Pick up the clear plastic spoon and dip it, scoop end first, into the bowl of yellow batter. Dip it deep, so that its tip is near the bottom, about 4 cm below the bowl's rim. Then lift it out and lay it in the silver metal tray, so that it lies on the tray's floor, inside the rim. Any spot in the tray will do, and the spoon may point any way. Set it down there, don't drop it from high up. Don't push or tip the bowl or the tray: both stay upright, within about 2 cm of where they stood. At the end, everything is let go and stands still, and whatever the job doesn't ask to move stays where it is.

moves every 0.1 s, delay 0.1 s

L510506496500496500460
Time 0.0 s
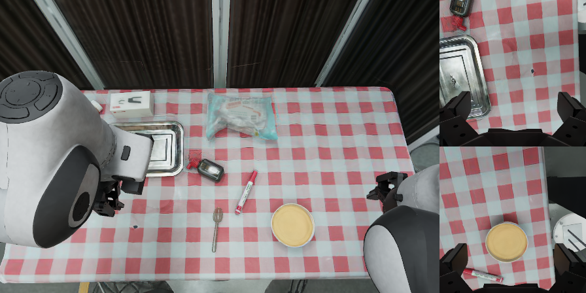C568 R573649271498600500486499401085e559564154 L452648289500600501487501401085e435564171

L520512492500493501460
L530519488500485502460
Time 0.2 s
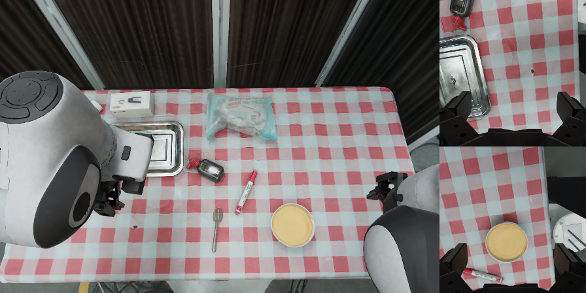C568 R573649271498600500486499401085e559564154 L454648288499600501491500400061e436564171

L537526484500479502474
L538531482500475502491
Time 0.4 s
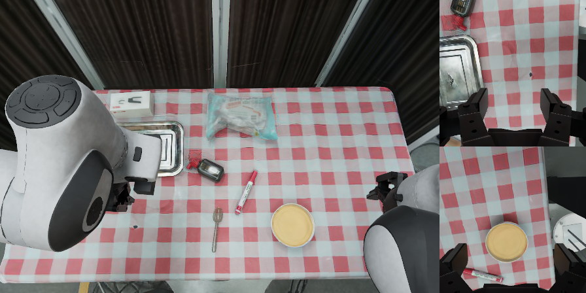C568 R573649271498600500486499401085e559564154 L459651286497600501501501400044e437564170

L537533482500473501500
L534534483500473501500
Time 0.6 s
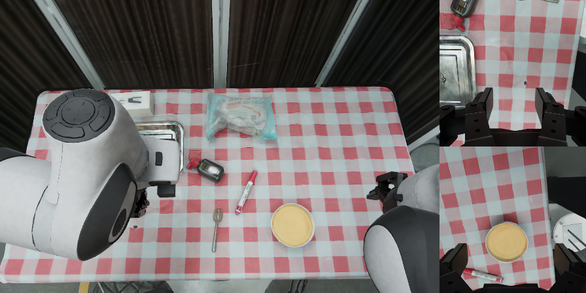C568 R573649271498600500486499401085e559564154 L464654284495600500511501401043e439564170

L533535484499472501500
L531536486498472501500
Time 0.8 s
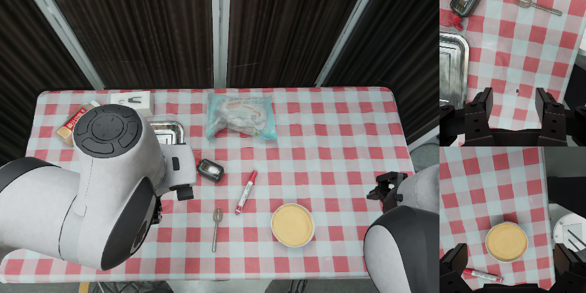C568 R573649271498600500486499401085e559564154 L470658281494600500528502404043e440564170

L531538487498472501500
L530540488497472501500
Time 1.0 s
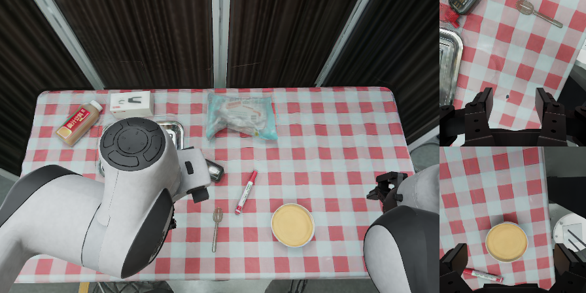C568 R573649271498600500486499401085e559564154 L473662280493600500538502407043e442564171

L529541488497471501500
L528542488496471501500
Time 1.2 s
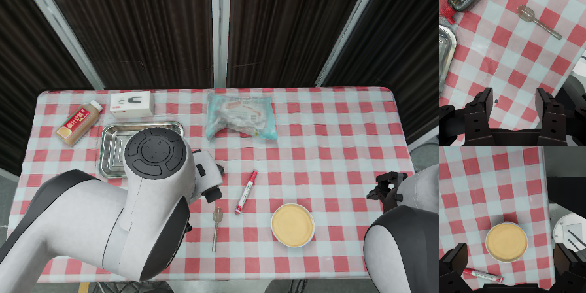C568 R573649271498600500486499401085e559564154 L477666278492600498550502414043e444563173

L527542489496471501500
L526543489496472501500
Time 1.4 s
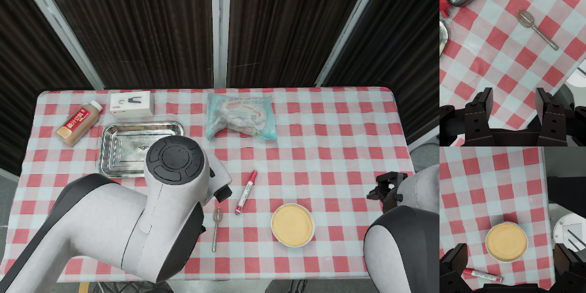C568 R573649271498600500486499401085e559564154 L481671276491600496562503422043e446562176

L526544489496472500500
L525546489496471500500
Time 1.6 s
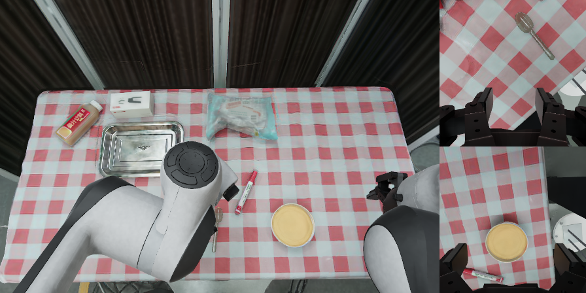C568 R573649271498600500486499401085e559564154 L485676275491599495572503431043e448560180

L524547489495471500500
L522548490495471500500
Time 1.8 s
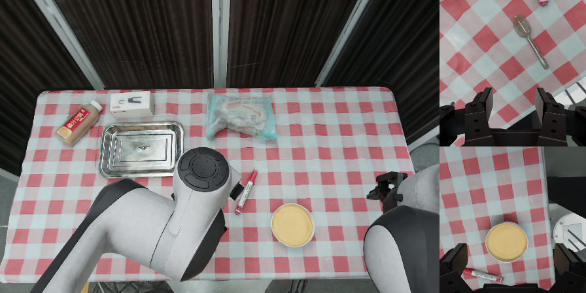C568 R573649271498600500486499401085e559564154 L488682274491599493581503442043e450559185

L521548490495471499500
L520549491494471498500
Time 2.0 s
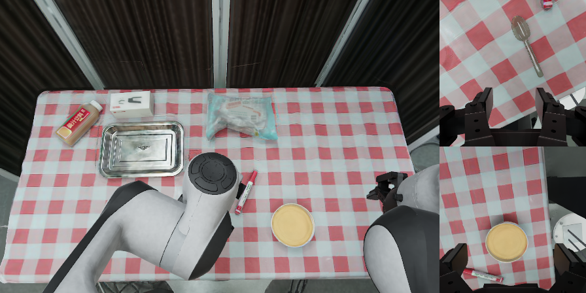C568 R573649271498600500486499401085e559564154 L491688273491599491588503453043e452558191

L518550491494471498500
L515551492494474498500
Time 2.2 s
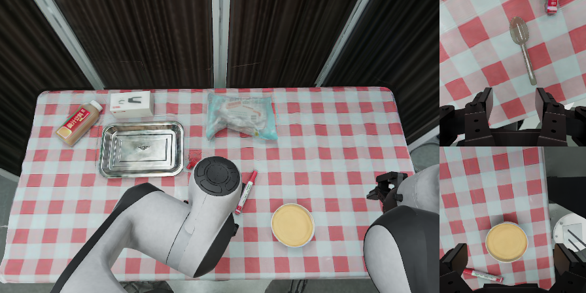C568 R573649271498600500486499401085e559564154 L493694272493599489594503466043e454557199

L513550492495478498500
L510546493495482499500
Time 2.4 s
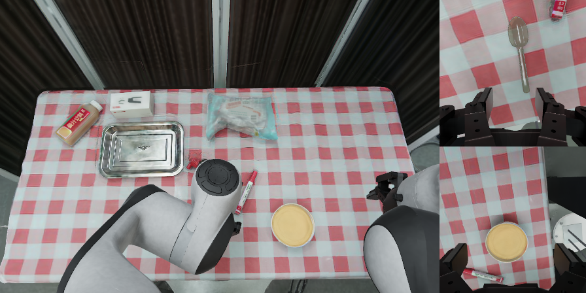C568 R573649271498600500486499401085e559564154 L495700272496599487598501478043e454557207

L506535494496488499500
L504530495496493499500
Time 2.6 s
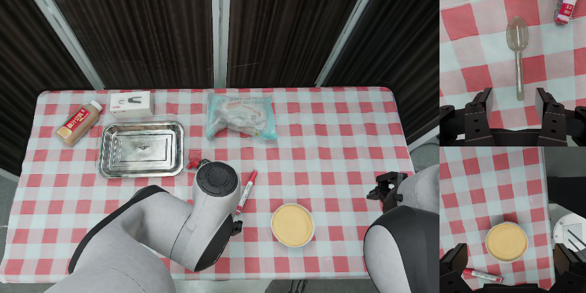C568 R573649271498600500486499401085e559564154 L496706271497599484599501486043e454557217

L503525496498497499500
L503523498
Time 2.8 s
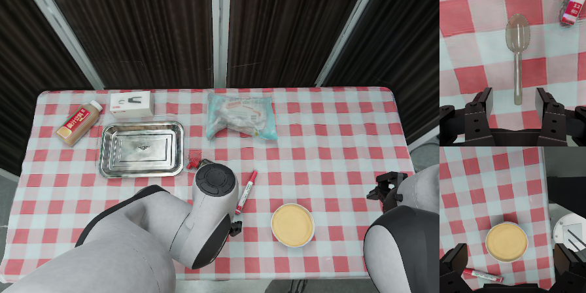C568 R573649271498600500486499401085e559564154 L496709271497599484599501487043e453557221

L503521497
L502519496
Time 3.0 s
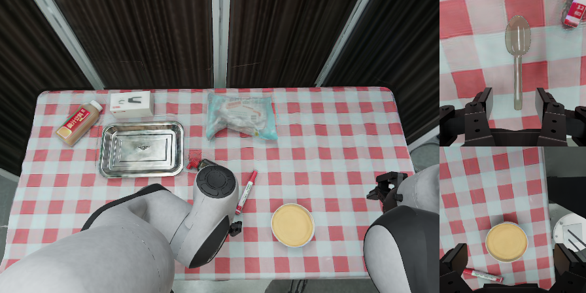C568 R573649271498600500486499401085e559564154 L496711271497599485599501487043e453558224

L501518497
L501517497
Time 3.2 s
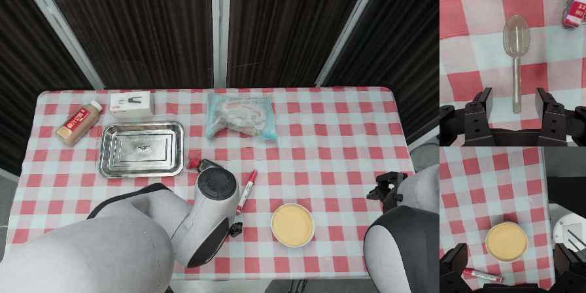C568 R573649271498600500486499401085e559564154 L496713271497599485599501487043e452559227

L501517498
L502516497
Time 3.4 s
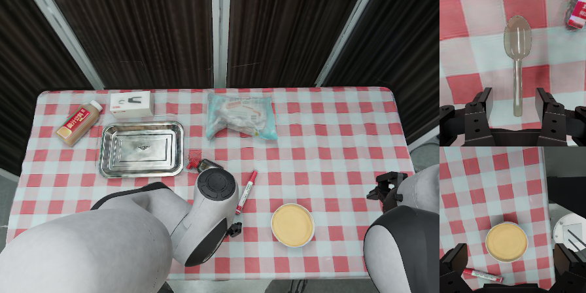C568 R573649271498600500486499401085e559564154 L496714271497599485599501487043e452559230

L503513497
L504510496
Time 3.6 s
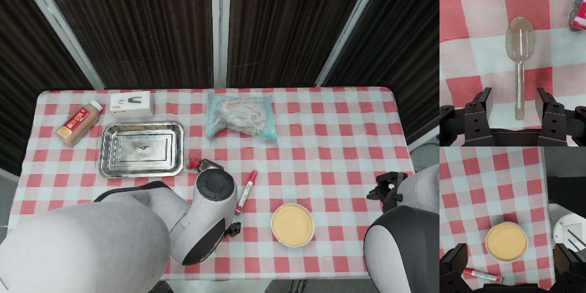C568 R573649271498600500486499401085e559564154 L495715271497599484599501487043e452560232

L505508496
L505506497
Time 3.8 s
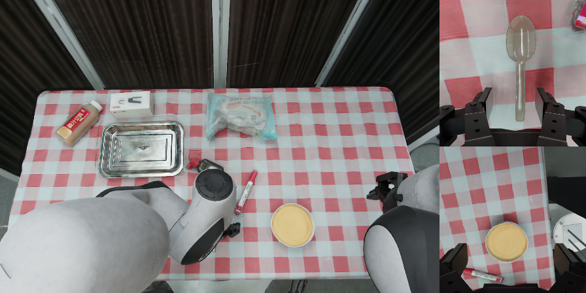C568 R573649271498600500486499401085e559564154 L495716271498599484599500487043e451560233

L504506498
L504506498
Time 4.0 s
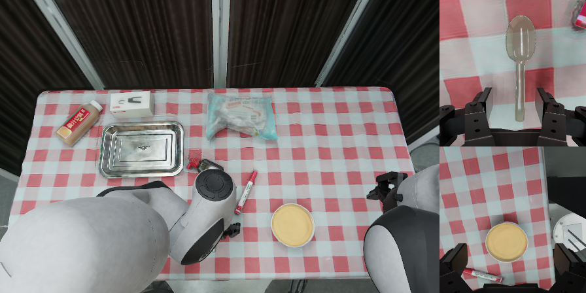C568 R573649271498600500486499401085e559564154 L495716271498599484599500488043e451560233

L504505497
L504504498
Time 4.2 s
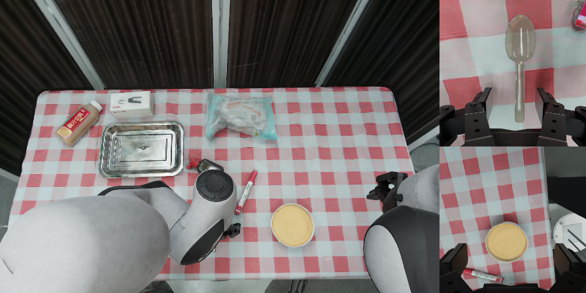C568 R573649271498600500486499401085e559564154 L496717270498599484599500488043e451560234

L503502499
hold
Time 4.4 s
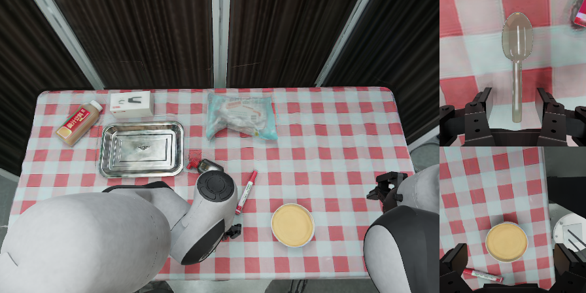C568 R573649271498600500486499401085e559564154 L497718270498598483599500488043e451561235

hold
hold
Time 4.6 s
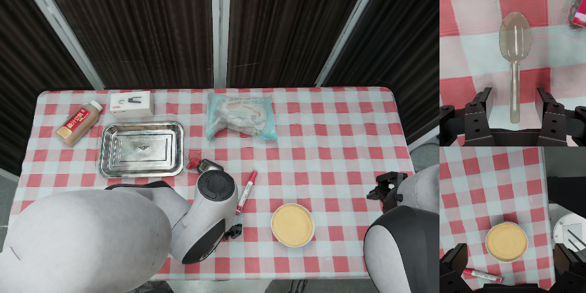C568 R573649271498600500486499401085e559564154 L497718270498598483599500488043e451561235

hold
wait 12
L499499500500500501460
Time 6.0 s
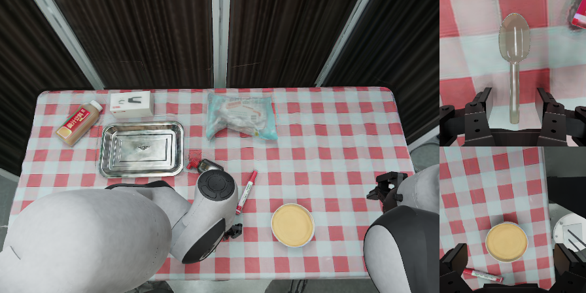C568 R573649271498600500486499401085e559564154 L497718270498598483599500488043e451561235

L499499500500500501460
L499499500500500501460
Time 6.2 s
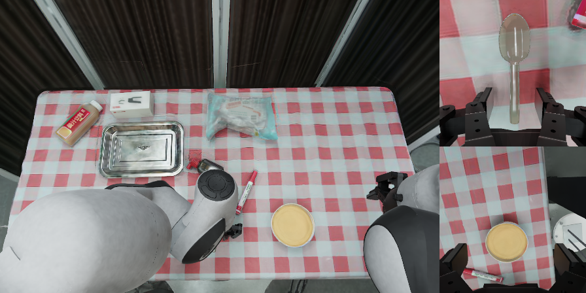C568 R573649271498600500486499401085e559564154 L497717270498599483599500488027e451561235

L499499500500500501473
L499500499500500501489
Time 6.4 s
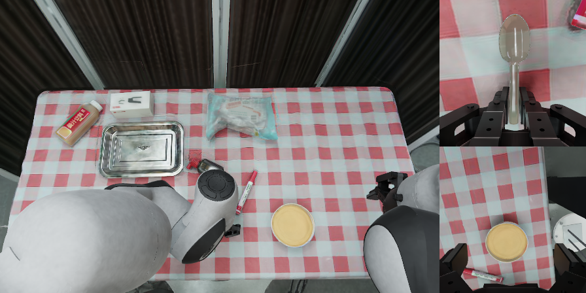C568 R573649271498600500486499401085e559564154 L497717270498599483599500488008e451561235

L499500499499500500492
L499500498499500500492
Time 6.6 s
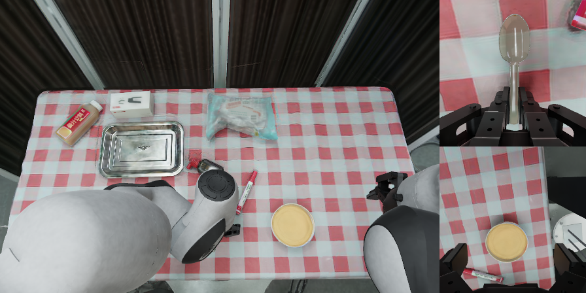C568 R573649271498600500486499401085e559564154 L497717271498599483599500488008e451561235

L499500498499500500492
hold
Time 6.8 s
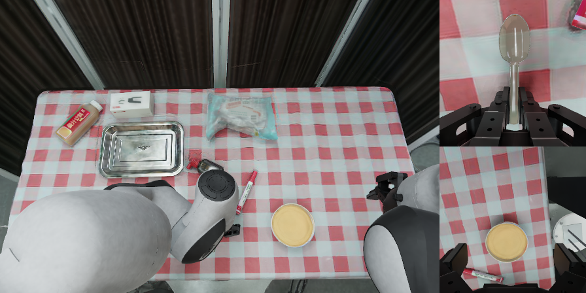C568 R573649271498600500486499401085e559564154 L497717270498599483599500488008e451561235

hold
hold
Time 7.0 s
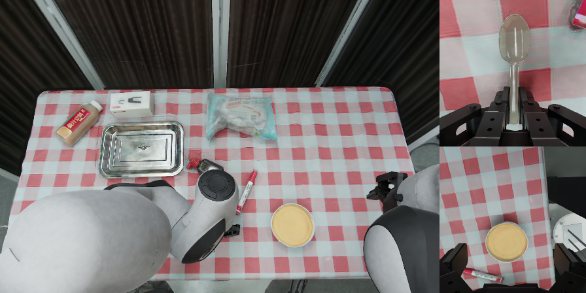C568 R573649271498600500486499401085e559564154 L496717270498598483599500488008e452561235

hold
L500487500
L500475500
L499453501
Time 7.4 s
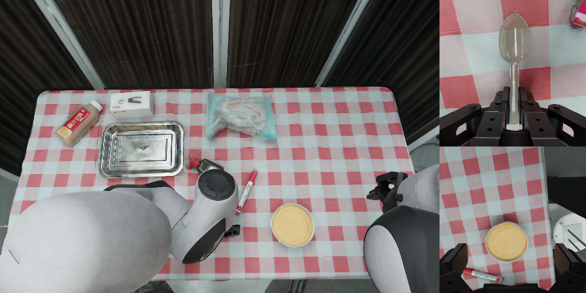C568 R573649271498600500486499401085e559564154 L497716269499598481599499489008e452560232

L498436504
L496446506504502501492
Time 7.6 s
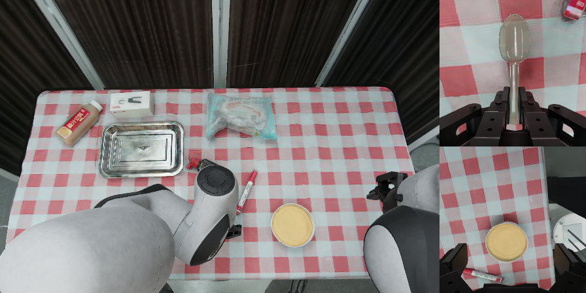C568 R573649271498600500486499401085e559564154 L498707269499598479599498490008e454557219

L495463507505502502492
L496483504504501501492
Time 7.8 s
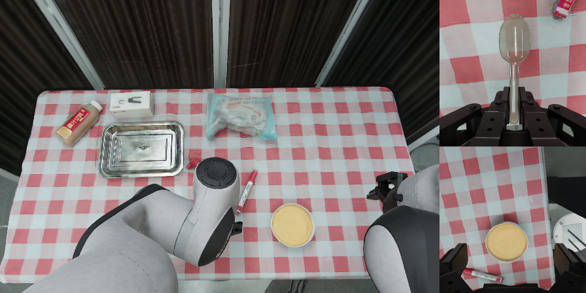C568 R573649271498600500486499401085e559564154 L497700270498598482599500489008e455557211

L499498499
L499505496
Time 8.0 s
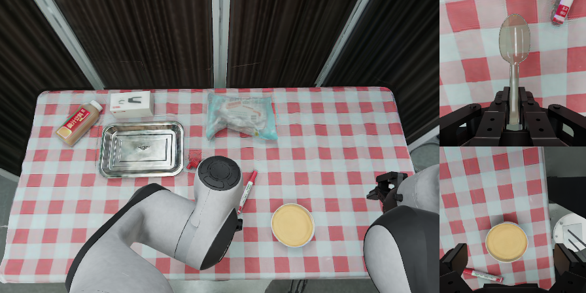C568 R573649271498600500486499401085e559564154 L497698271496599484599502489008e455557206

L499507496
L500506497
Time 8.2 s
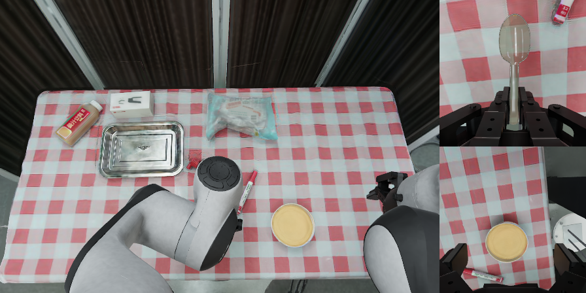C568 R573649271498600500486499401085e559564154 L496699270497599483599501489008e455557206

L502505499
L503503501
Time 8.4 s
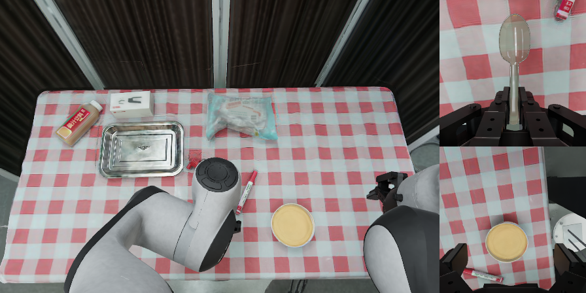C568 R573649271498600500486499401085e559564154 L496699270497598483599501488008e455557206

L503502502
L503502503
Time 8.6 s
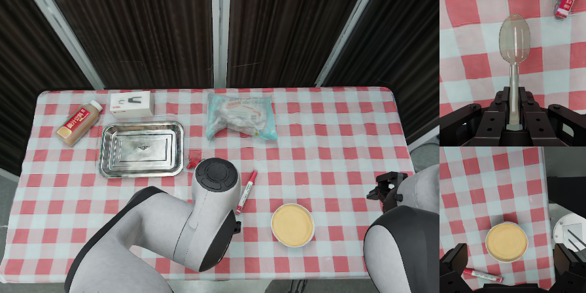C568 R573649271498600500486499401085e559564154 L496700270497598482599501488008e455557206

L502501503
L501500502
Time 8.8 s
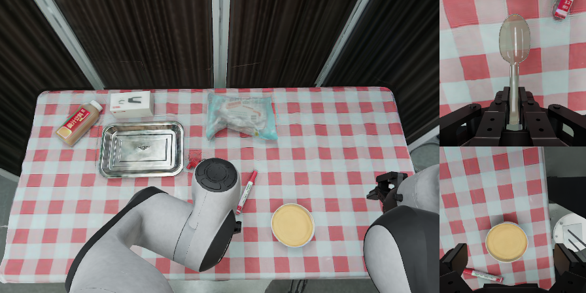C568 R573649271498600500486499401085e559564154 L496700270498598483599500488008e455557207

hold
L500499502
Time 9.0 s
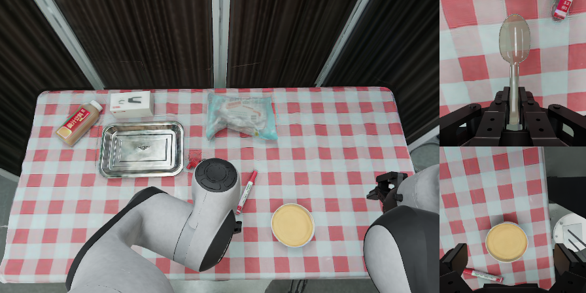C568 R573649271498600500486499401085e559564154 L496700270498598483599500488008e455557207

L500498502
L500499502
L500499501
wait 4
L505489500497501500492
L510479498494503501492
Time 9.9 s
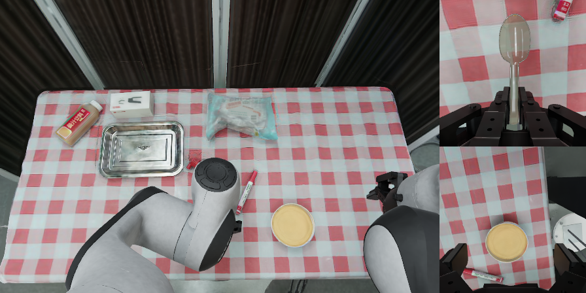C568 R573649271498600500486499401085e559564154 L497700270498599483599500488008e455557207

L523470495487505502492
L534464494481508504492
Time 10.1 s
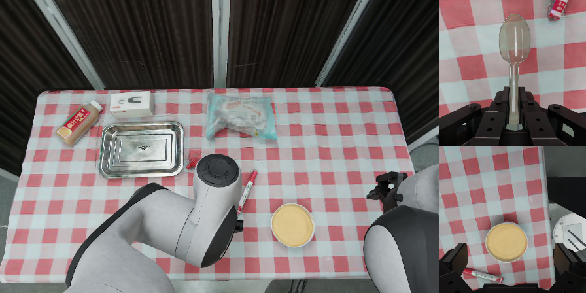C568 R573649271498600500486499401085e559564154 L500695269498597476599499486008e455557208

L541466494478510505492
L545473496476510506492
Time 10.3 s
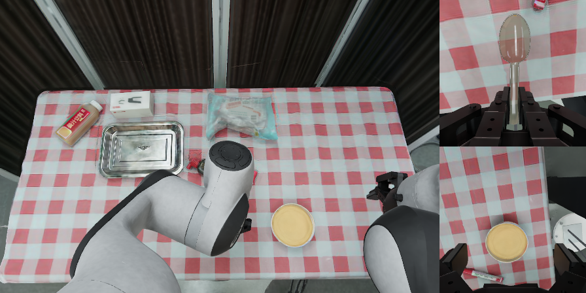C568 R573649271498600500486499401085e559564154 L504690269495595470598499481008e455557210

L536486497481506506492
L538492497479506507492
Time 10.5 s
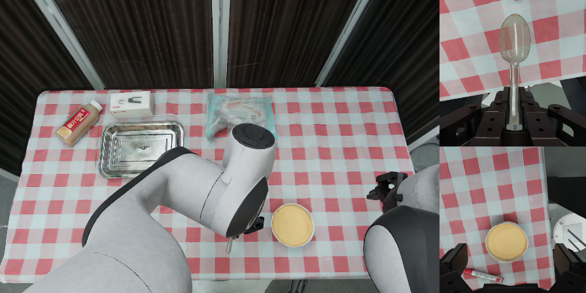C568 R573649271498600500486499401085e559564154 L510686269492592461597499477008e454557218

L540494496478506508492
L533494496482505508492
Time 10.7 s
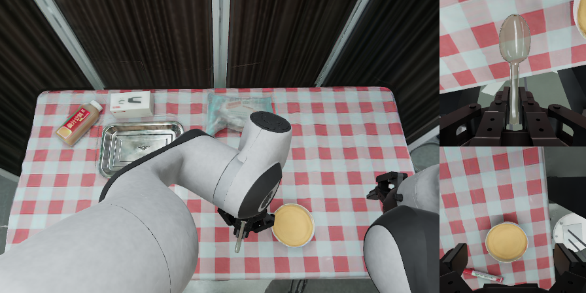C568 R573649271498600500486499401085e559564154 L514685268489587452596498474008e454559229

L539494498481506508492
L542493499481508510492
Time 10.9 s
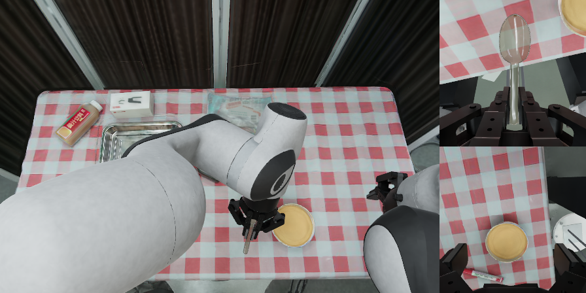C568 R573649271498600500486499401085e559564154 L520684267486582445596497471008e454563239

L533494500485507509492
L538497503484507510492
